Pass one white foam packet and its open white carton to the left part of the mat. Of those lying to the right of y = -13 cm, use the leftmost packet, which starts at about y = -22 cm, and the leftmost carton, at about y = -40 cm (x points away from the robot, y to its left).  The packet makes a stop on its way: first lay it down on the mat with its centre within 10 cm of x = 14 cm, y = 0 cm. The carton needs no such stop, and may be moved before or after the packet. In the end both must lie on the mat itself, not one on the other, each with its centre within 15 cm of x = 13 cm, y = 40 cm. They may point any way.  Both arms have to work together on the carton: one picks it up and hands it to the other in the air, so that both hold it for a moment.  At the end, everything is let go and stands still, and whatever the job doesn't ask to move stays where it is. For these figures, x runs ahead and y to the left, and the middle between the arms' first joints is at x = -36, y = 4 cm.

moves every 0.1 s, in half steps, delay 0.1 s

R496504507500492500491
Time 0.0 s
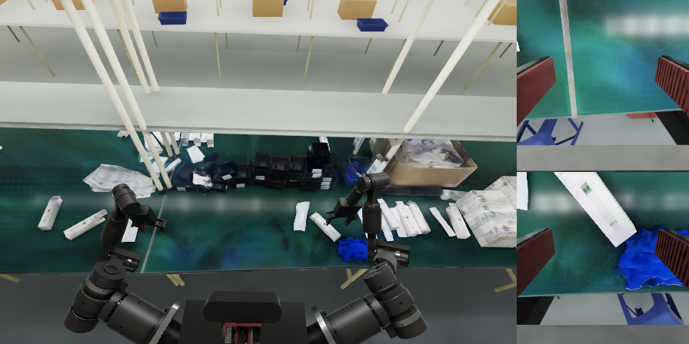C551 R608778393499600502600501499086e635747346 L387775378503600502600497499086e359749337

R495504515501484498491 L495500503
R491506524499476498492 L495500503
R489510530499468498500e530468513
R485512537499462498500e533462516
R486514540499456498500
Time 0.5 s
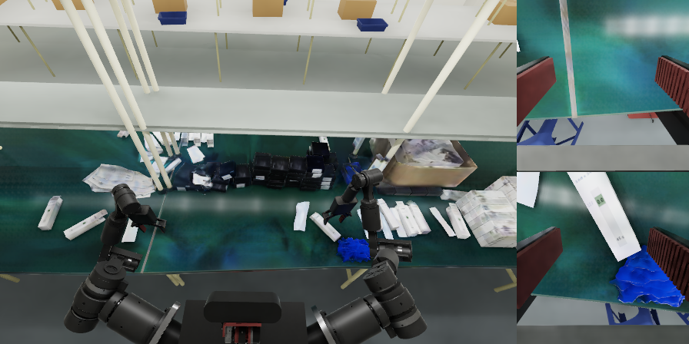C551 R604781398499600501598501521076e637743348 L387775378503600503600497499086e359749337

R484514541501456498500
R484514541501458498500
R487510536499466498500
R489508530499474498500
R493504523501480498500
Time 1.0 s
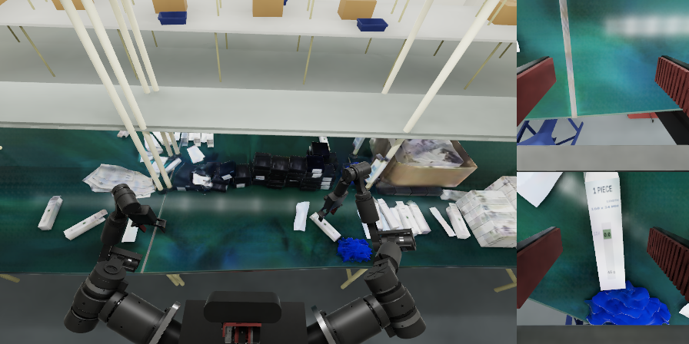C551 R599785408499600500583501555076e638737353 L387775378503600503600497499086e359749337

R497502516501486498500
R502500509500492500500
R503500503
R506498502
R506498502
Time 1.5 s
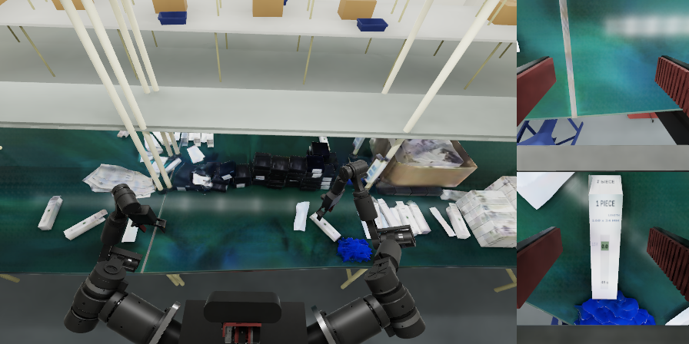C551 R597786410499600500578500563076e638735354 L387775378503600503600497499086e359749337

R506498502
R506498502
R504498501
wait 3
R502516501
R502534501
R501550498
R501560498
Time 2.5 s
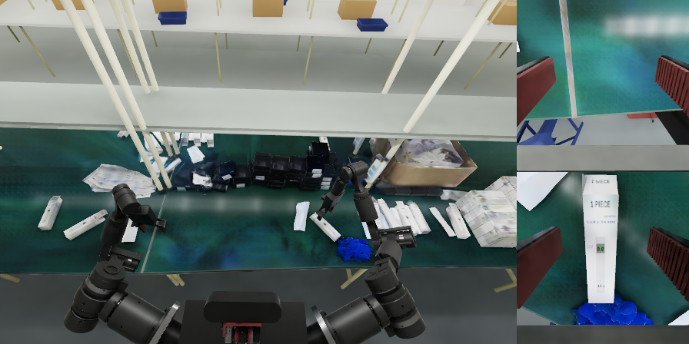C551 R598789411499600501578500563076e638736353 L387775378503600503600497499086e359749337

R501562498498502499495
R503560497498502499495
R501550496500500500493
R501542498
R501530498500500500486
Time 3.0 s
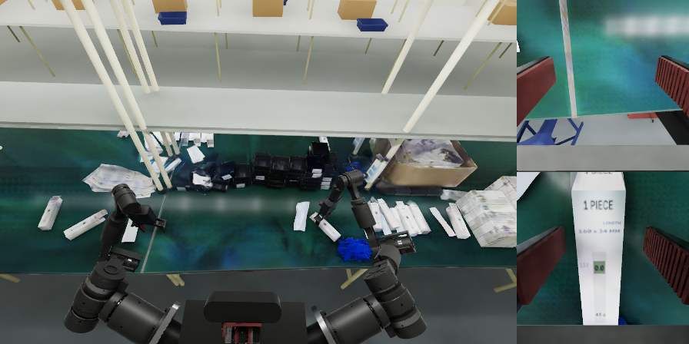C551 R598803411499600501578500562070e639741348 L387775378503600503600497499086e359749337

R501522498498500499486
R500512500500500500486
R500504500500500500486
R500500500500500500486
R500500500500500500486
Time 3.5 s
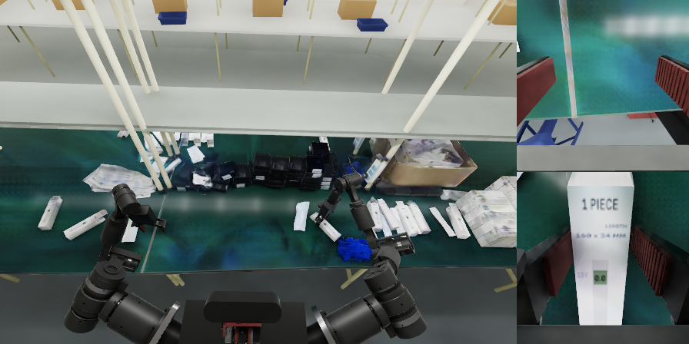C551 R598807411499600500578500563046e639743347 L387775378503600503600497499086e359749337

R500500500500500500486
R500500500500500500493
R500500500500500500486
R500500500500500500493
R500484500500500500493
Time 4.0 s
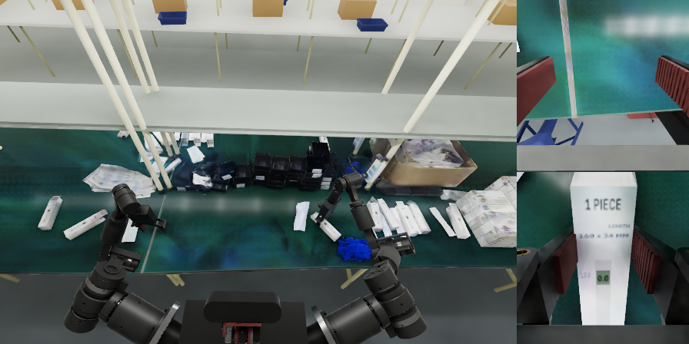C551 R598807411499600500578500562041e639743347 L387775378503600503600497499086e359749337

R500470500500500500493
R498448499 Le464482494
R496430501 Le453474490
R480424503500516500490 L518498501502506501500
R468426503500530500490 L548496506504512499500
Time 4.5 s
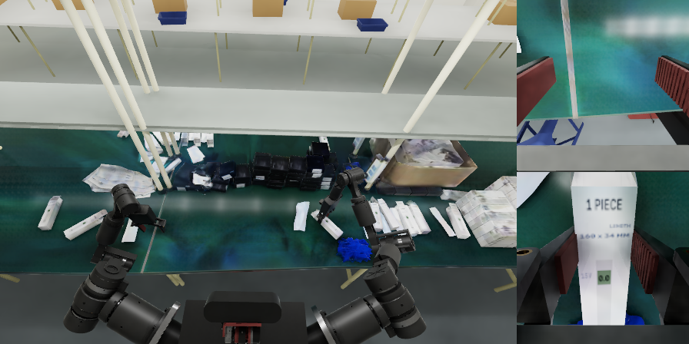C551 R598798410500600500578501563040e638740350 L386775378503600503600497499086e354747337

R441442501500538500490 L578492511507518496500e505480526
R423458500502546501490 L596490514507520496500e507474533
R409478498502546501490 L612488517507526496500
R407490497500546500490 L624488518510528495500
R405496497500546500490 L633488516510530495500
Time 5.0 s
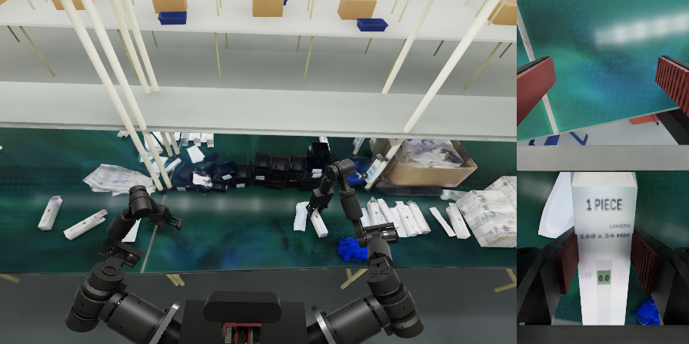C551 R582785411500600501597500523039e621738357 L409772382506599510598496481086e362744345

R404498499499546502490 L633488516510530495500
R405500497499548502490 L633488516510528495495
R405498497500548500490 L631490514510528495495
R405498497500546500490 L633490515510530495495
R403498496499546502490 L631490514508528494500
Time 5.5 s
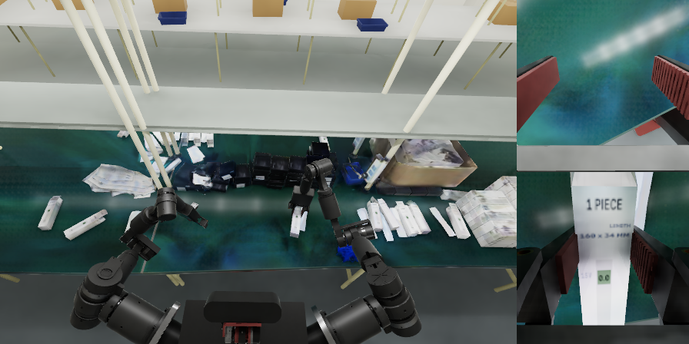C551 R559785410500600500597500477039e599739358 L442768388514597518589496454081e381740355

R406500495499548502490 L631492514508528494500
R406498495500548500490 L632494512510528495500
R411498497500542500490 L631500508508526494500
R420498497499538502490 L630504505508528494500
R435498495499532502490 L625510502508526494500
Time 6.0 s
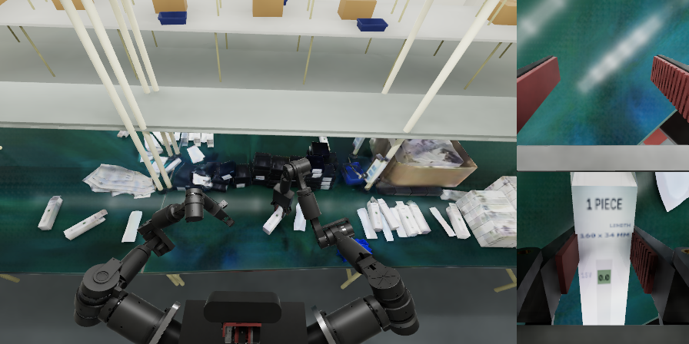C551 R537785410500600500578500438039e578736356 L476765392523595523573499432081e398735360

R445498496500526500490 L618514497506522495500
R459500498498518499490 L599516496501512496500
R470500497498512499490 L583516495
R486500498500508500490 L558514494
R496498499 L543512494
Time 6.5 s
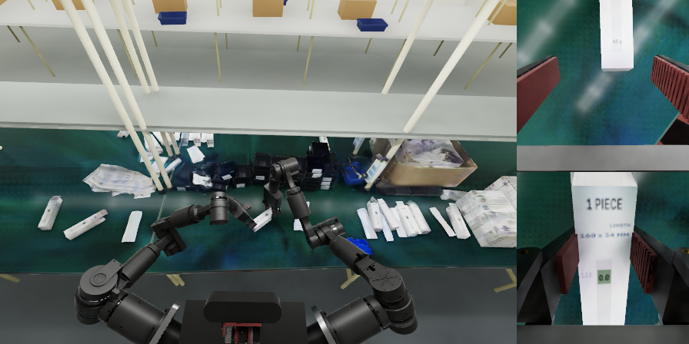C551 R526785409500600500565500424039e569732354 L502766392529593524563501422081e412731361

L520512496
L506512495
L499510498
L499510498
L497510497
L497512497
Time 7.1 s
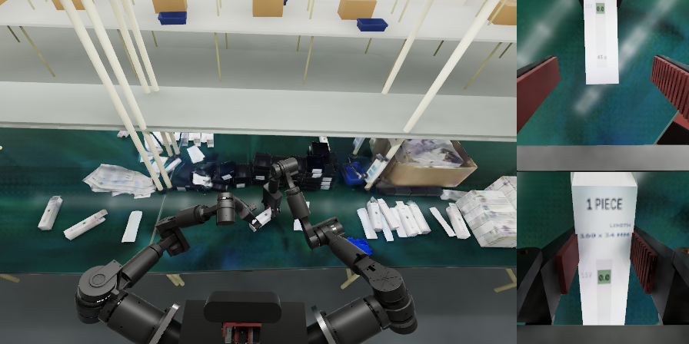C551 R525785409500600500564500423039e568732354 L506766392529593524563500422081e416730361

L498508499
L498504499
hold
hold
hold
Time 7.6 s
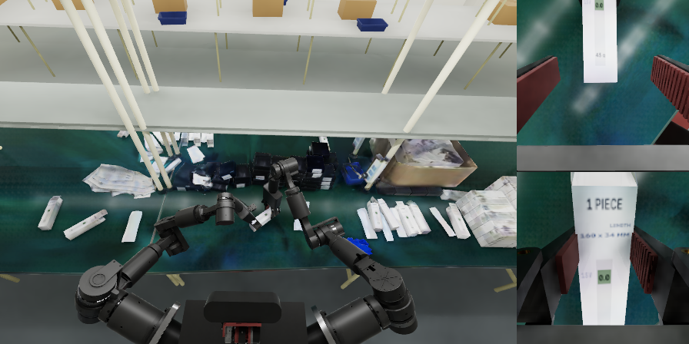C551 R525785409500600500564500423039e568732354 L506767392529593523563499423081e415730361

hold
L505518506
L509536511
L510552515499498502493
L511560518499496502493
L512556516500498500488
L509548511500500500494
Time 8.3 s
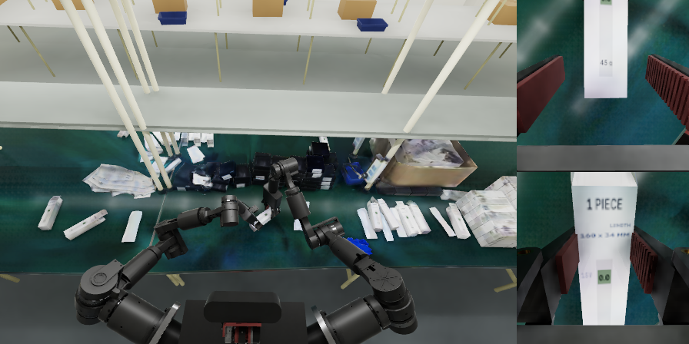C551 R525785409500600500564500423039e568732354 L508778395528593524565499424072e414733359

L506534508500500500486
L505524506500500500486
L503512503500500500486e494494505
L500504500500500500486e496492507
L498500501500500500486
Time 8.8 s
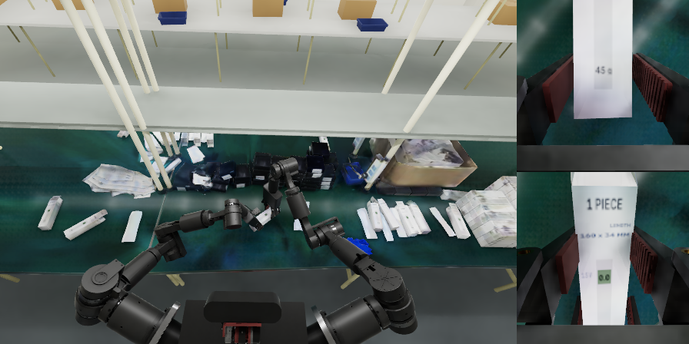C551 R525785409500600500564500423039e568732354 L510785396528593523565499424048e413735358

L499498502500500500486
L499498502500500500486
L500500500500500500486
L500500500500500500486
L500500500500498500493
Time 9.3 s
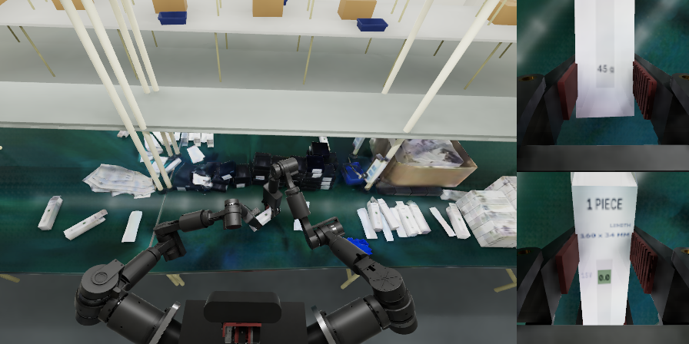C551 R525785409500600500564500423039e568732354 L510785396528593523564500423038e413735358

L500500500500500500493
L500500500500500500493
hold
hold
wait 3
R498500499500500500539
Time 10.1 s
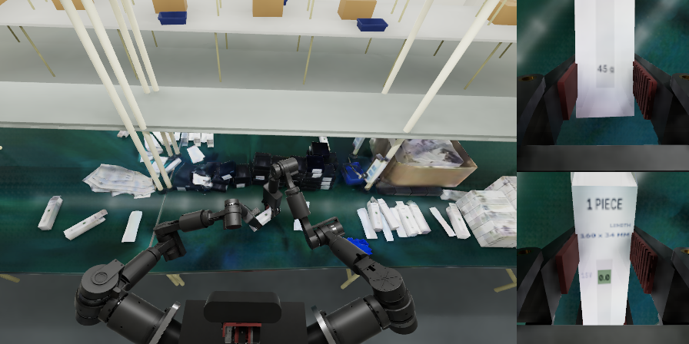C551 R525785409500600500564500423039e568731354 L510785396528593523564500423039e413735358

R500498500500500500539
R500492500500500500532
R500488500500500500513
R500466500
R500446500
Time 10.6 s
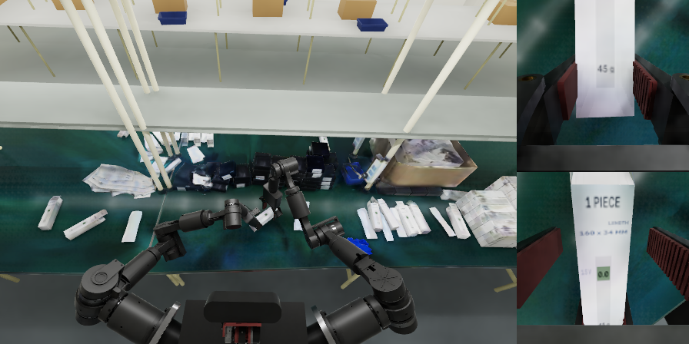C551 R525783409500600500564500423075e568730355 L510785396528593523565499424039e412735358

R515428505502496501500 L485500502
R531418509502492499500 L467502505
R564462517507476496505 L444502506
R591508523512460493505 L429504508
R606542523515456490507 L409506511
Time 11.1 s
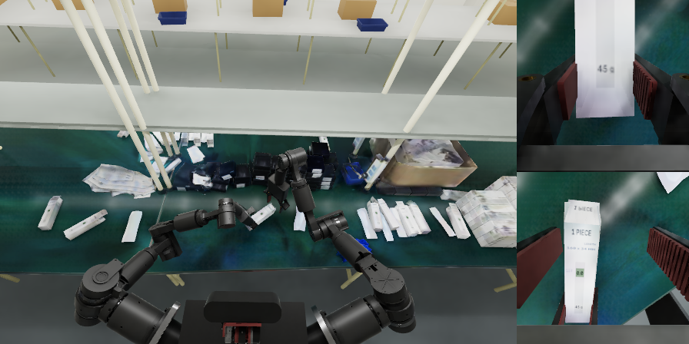C551 R534769411501600504575502433076e573727359 L502785398528593524564500424039e406736358

R604550522515454490505 L394506512
R599552519513458491505 L379506514
R590548519513462491500 L370506516
R575540516511470493505 L366508516
R563534512508476494500 L366508515
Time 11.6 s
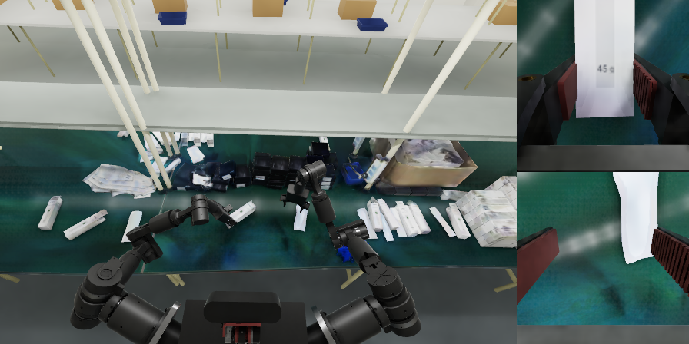C551 R557781417504598518595502468081e597740357 L474786401529593523564500423039e382740354

R545524509505482497500 L366508515
R534518506505486497500 L366506515
R516508503502494499500 L366506515500500500490
R506502500 L366506515
Re510494503 L366508515
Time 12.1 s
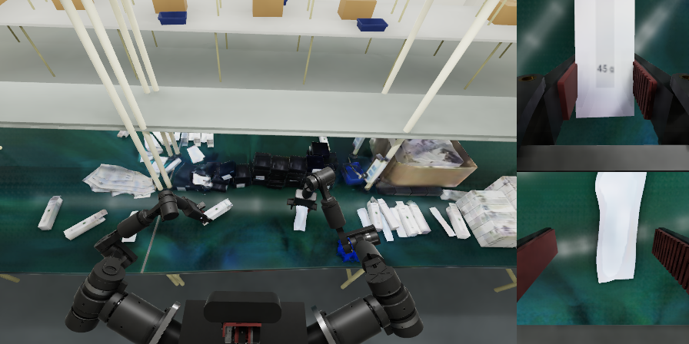C551 R566786418504597522598500480083e608745354 L442787405529593523563500422039e356740343

Re510494503 L366508515
L369514513e433490438
L371520512e443492439
L398542507
L421560506
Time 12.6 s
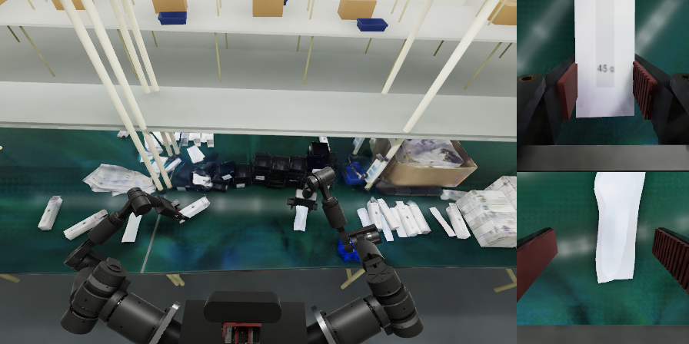C551 R566786418504597522598500480083e609744355 L410790409529593524563500422038e338737329

L455566503
L480564498
L495546496
L499534498
L500516500
